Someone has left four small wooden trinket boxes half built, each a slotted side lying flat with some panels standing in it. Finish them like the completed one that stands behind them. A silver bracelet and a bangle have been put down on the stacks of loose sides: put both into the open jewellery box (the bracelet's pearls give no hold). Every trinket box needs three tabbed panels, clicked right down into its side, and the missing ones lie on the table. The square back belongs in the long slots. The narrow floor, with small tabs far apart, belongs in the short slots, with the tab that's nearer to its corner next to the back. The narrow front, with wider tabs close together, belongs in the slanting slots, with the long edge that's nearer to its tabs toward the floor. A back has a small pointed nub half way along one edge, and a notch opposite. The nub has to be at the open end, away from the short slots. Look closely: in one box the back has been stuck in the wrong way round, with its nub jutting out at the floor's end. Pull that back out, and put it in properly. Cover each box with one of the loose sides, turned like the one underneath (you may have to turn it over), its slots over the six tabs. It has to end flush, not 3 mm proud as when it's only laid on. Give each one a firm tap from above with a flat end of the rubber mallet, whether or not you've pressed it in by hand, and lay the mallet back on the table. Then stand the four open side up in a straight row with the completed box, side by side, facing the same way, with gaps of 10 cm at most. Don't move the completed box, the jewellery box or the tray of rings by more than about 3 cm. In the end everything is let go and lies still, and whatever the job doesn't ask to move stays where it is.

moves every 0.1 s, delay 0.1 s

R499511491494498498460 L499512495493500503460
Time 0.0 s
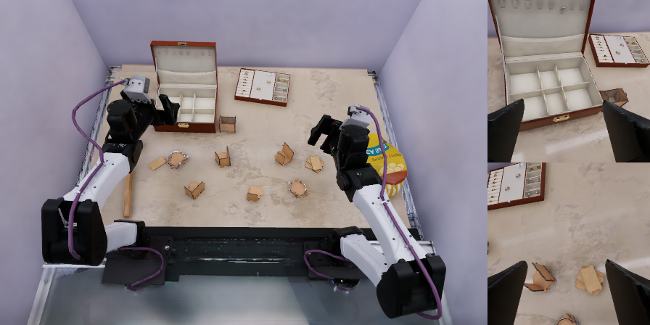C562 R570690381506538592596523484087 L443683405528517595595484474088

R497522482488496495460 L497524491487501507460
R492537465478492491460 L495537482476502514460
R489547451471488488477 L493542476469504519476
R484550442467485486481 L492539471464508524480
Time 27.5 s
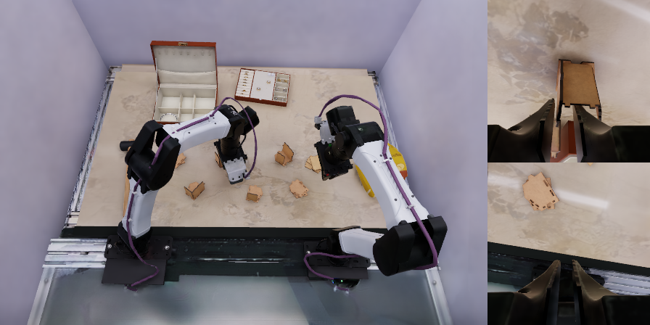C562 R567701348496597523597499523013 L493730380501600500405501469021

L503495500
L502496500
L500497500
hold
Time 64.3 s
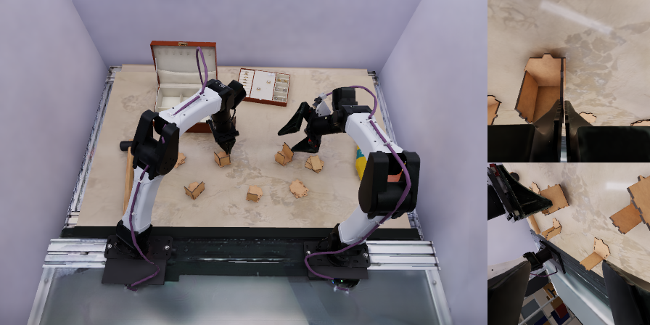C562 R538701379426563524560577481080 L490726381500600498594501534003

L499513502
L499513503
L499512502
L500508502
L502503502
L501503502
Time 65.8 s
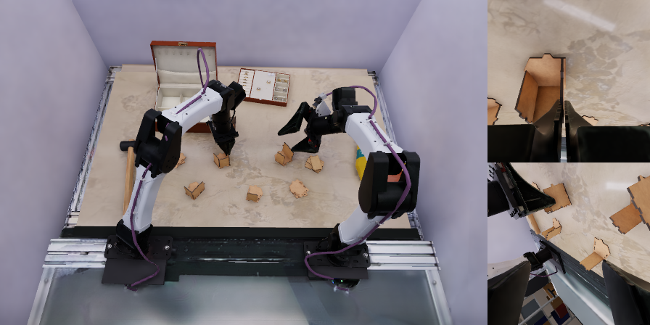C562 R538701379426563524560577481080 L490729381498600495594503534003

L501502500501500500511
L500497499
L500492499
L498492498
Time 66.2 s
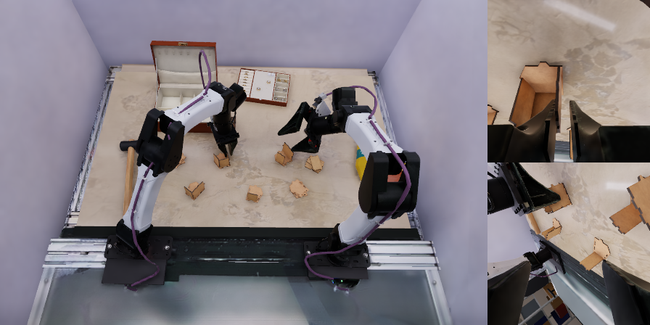C562 R538701379426563524560577481080 L490731382499600495594503534014

L497492496
L497492495499500500500
L496485494499500501500
L496478494499500501500
L497470495
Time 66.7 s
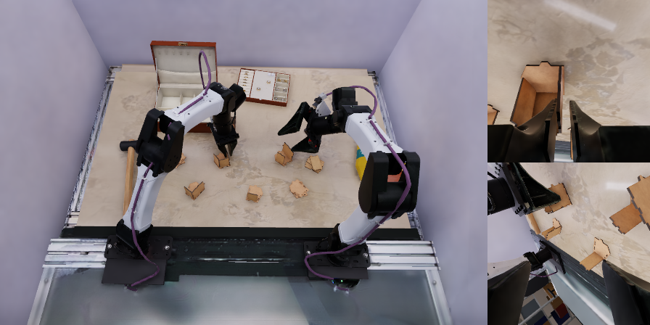C562 R538701379426563524560577481080 L490732381498600494594504533014

L498463497
L500463501
L500467501502500499500
L500474500
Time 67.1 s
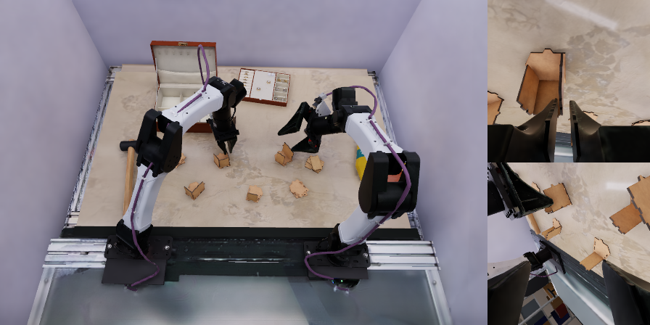C562 R538701379426563524560577481080 L490726382498600494594504534014

L499479500501499499500
L499482499
L499485500
L500486499
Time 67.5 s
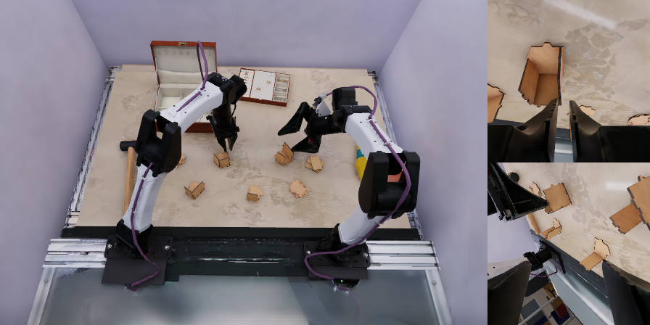C562 R538701379426563524560577481080 L490723382498600494594504534014

L500487499
L501487500
L500487500
L500488500
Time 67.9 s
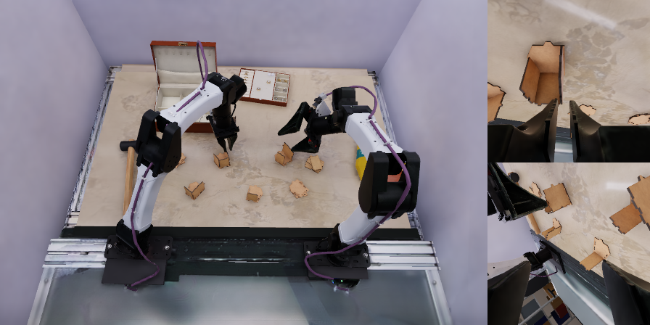C562 R538701379426563524560577481080 L490722382498600494594504534014

L500491500
L500495499
hold
hold
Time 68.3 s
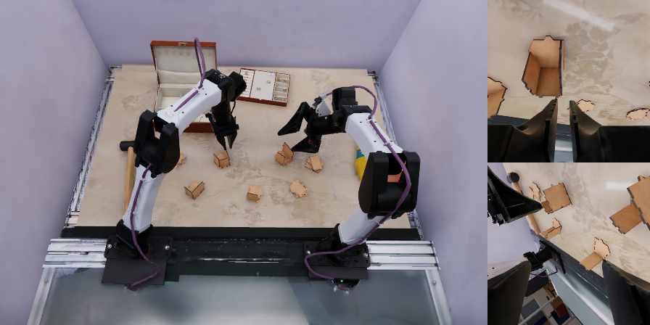C562 R538701379426563524560577481080 L490719382499600495594503534014

hold
hold
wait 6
R512511497501498490462
R523522495502497480462
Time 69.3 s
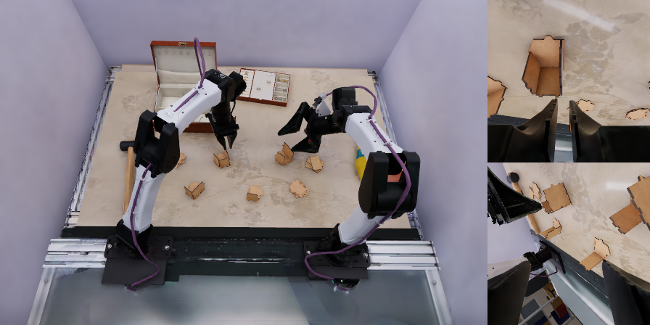C562 R539701379427563524560577481075 L490719382499600495594503534014

R545534492503492463472
R562540491505488451500
R573539494505482444500
R577539496503478441500
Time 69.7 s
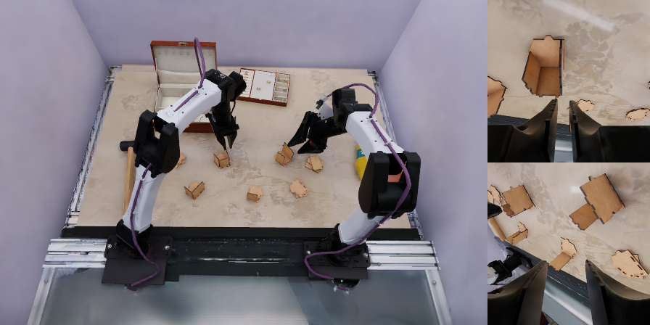C562 R548709377446581522581557487043 L490719382499600495594503534014

R569536498500476446500
R561534500497476452500
R544532500495479463500
R532528503496482472500
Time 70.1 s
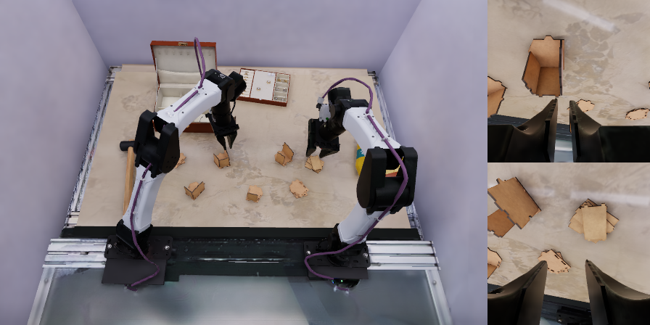C562 R566719376484597517599516505043 L490719382499600495594503534014

R518525504498488483500
R508525505499493491500
R504522502498496495500
R504522497496497496500
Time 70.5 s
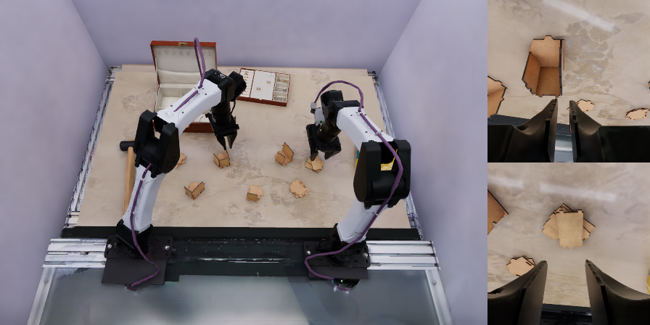C562 R570724376496599515599502515043 L490719382499600495594503534014

R504517496496497497500
R504514496497497497500
R503511497497498497500
R503511498498498497500
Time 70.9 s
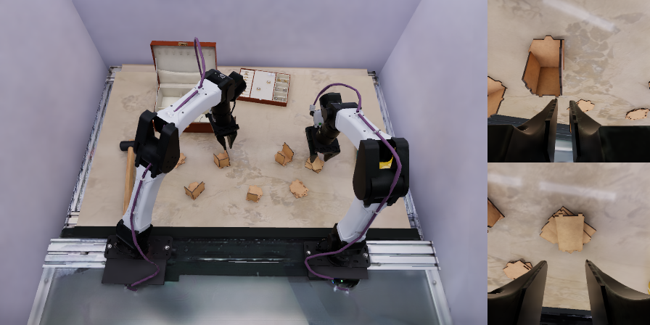C562 R570726376496599514599502515043 L490719382499600495594503534014

R503510498497498497500
R503510498497498497500
R503509497497498497500
R503506498498499497500
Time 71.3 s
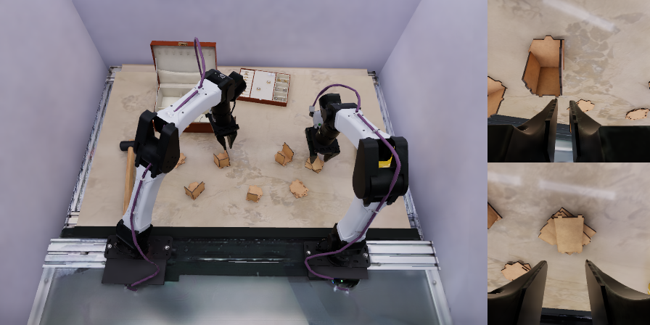C562 R570727376497599512599501516043 L490719382499600495594503534014

R502503499
hold
hold
hold
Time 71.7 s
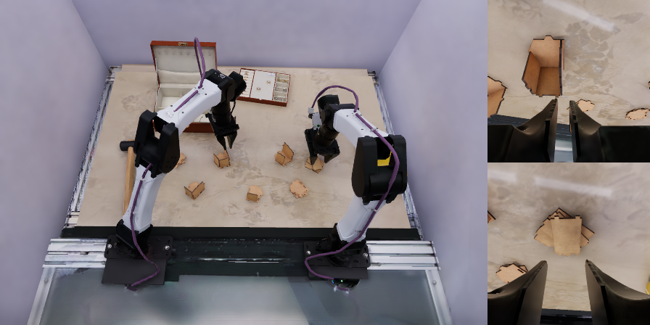C562 R571729375499599511599499517043 L490719382499600495594503534014

hold
hold
R499505501501499500500
R499510502
R499510502502499500500
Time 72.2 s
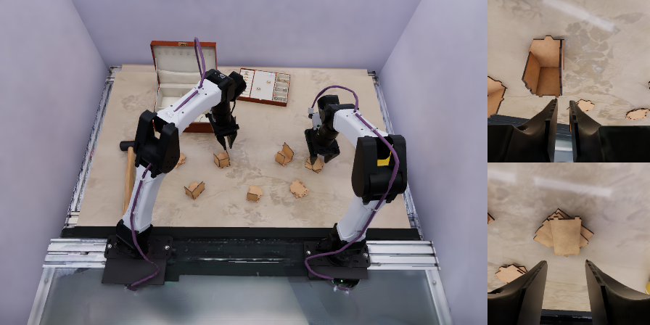C562 R571729375499599511599499517043 L490719382499600495594503534014

R499511502
R500509502
R500507502
R500507501
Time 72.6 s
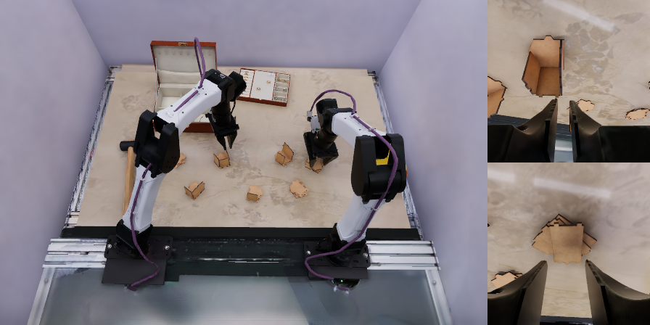C562 R571733375499599512598499518043 L490719382499600495594503534014

R500508501500500500500
R500508500
R500507500
R500504500
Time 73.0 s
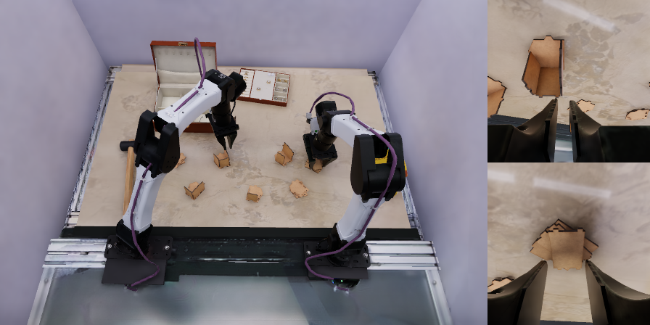C562 R571735375499599511598499518043 L490719382499600495594503534014

hold
hold
hold
R500501501500500500460
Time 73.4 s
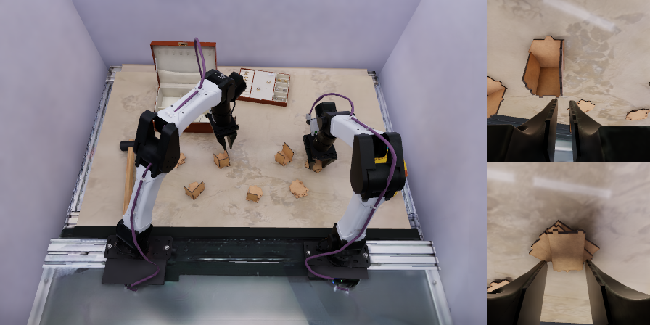C562 R571736375499599511598499518043 L490719382499600495594503534014

R500502500500500500460
R499502500500500501470
R499502500500500501470
R499502500500500501470
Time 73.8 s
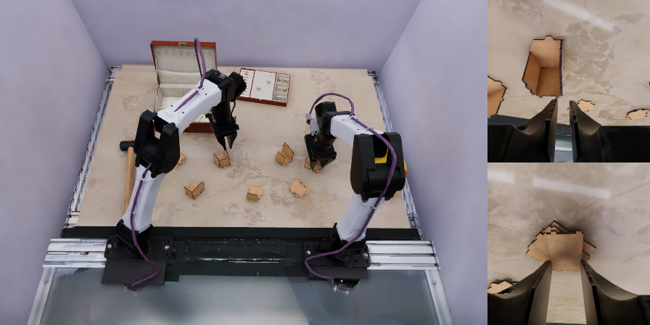C562 R571736375499599512598498518032 L490719382499600495594503534014

R499502500
R499502500
R499502500
R499502500
R499502500
R500494494497500500490 L503491498500506495519
R501485489495500500490 L506483497500511490519
R500470488494500501490 L510460497503519481514
R499456488494499501490 L514438499506526472500
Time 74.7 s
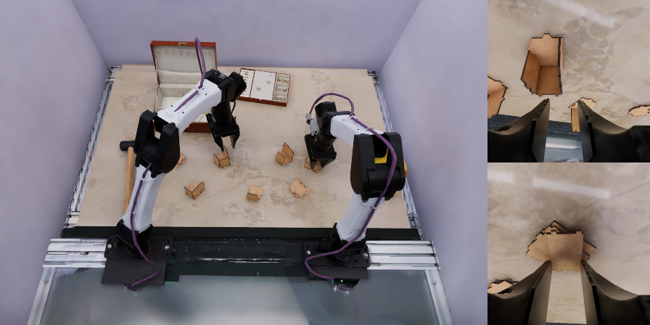C562 R571736374500599510598499518032 L491719381501600493596501530032

R487438499501495506490 L516414505513531464500
R476427507508491511490 L518393511520535457500
R449426512519479520490 L516389511528537456500
R428430515526470527490 L513395508533538457500
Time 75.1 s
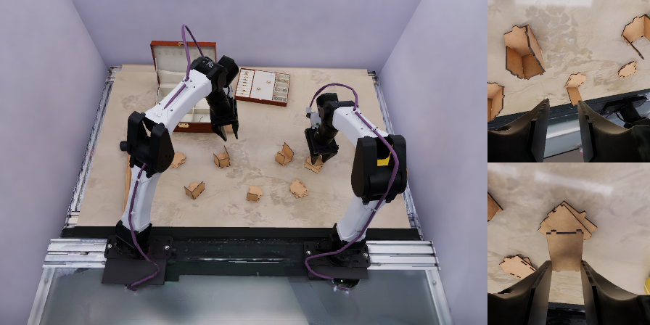C562 R568724375495599511597502522032 L495703384528596497596472505032

R414436510530462531490 L508414503532534464500
R409440509531458532490 L507426505531529468500
R410443507532457531490 L511451505525520476500
R411443505532456531490 L514471503520513483500
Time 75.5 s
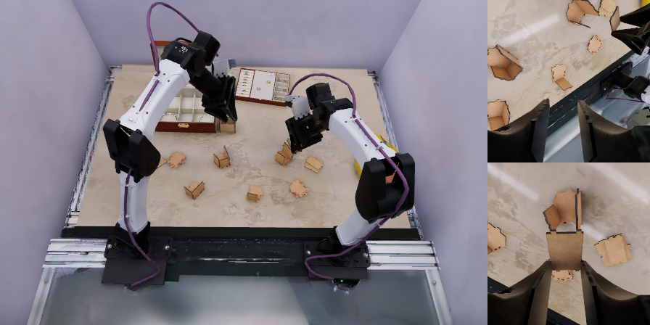C562 R545709378465590527581515556032 L497682386557582506580447471032

R419447503530459528490 L515487499513507489500
R426448502529462526490 L515491498510504492500
R442454501524470522490 L514487497509504493500
R453460500520475518490 L514483494508504493500
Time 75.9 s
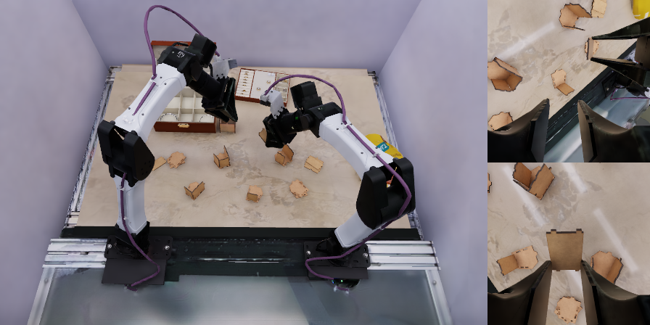C562 R523700379436572527551514585032 L498685386561579507575445464032

R466467499515482514490 L511478495508503493500
R474472499512486511490 L508476496507502494500
R481477500509490509490 L507475497507502494500
R485481500506493507490 L507475497507502494500
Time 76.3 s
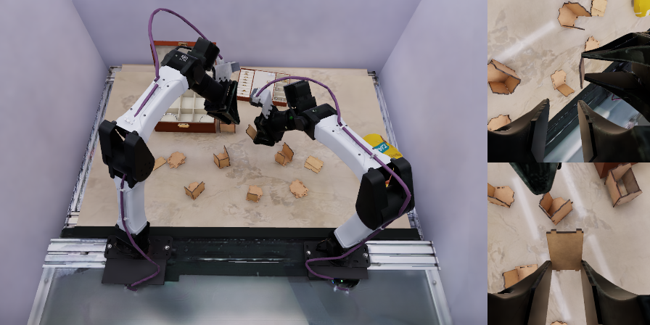C562 R513695379425562524536508593032 L499686386561579506575445463032

R489484500505495506490 L507475497507502494500
R491485500503496505490 L507476497507502494500
R493486500503496504490 L507477498507502494500
R494487499502496504490 L506481499506502495500
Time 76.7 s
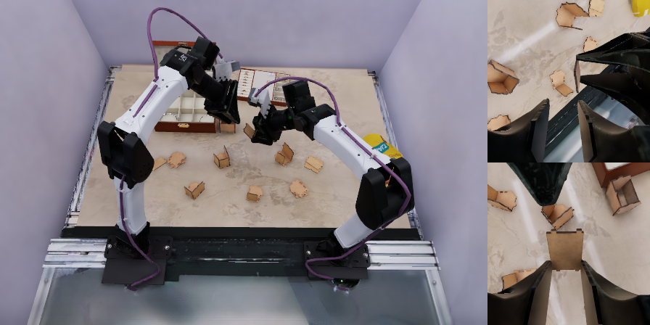C562 R512694379423560523533506594032 L499684385562578508574445461032

R494487499502497504490 L505489501503501496500
R494486499502497504490 L503497502
R494486500502497504490 L502501503
R495487501502498503490 L501502502
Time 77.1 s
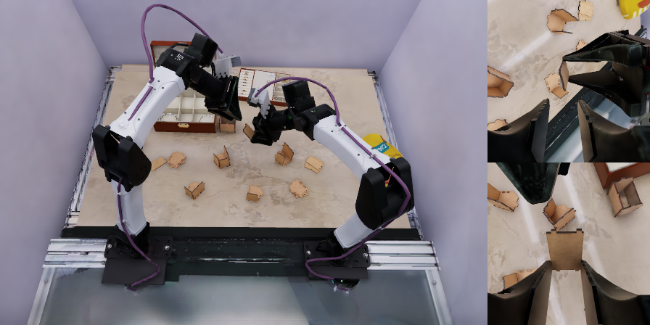C562 R511694379422559522532506595032 L501679385566575510571443458032

R496489501502499502490 L500502502
R498493501 L500504501
R500498500 L500504501
L499505501
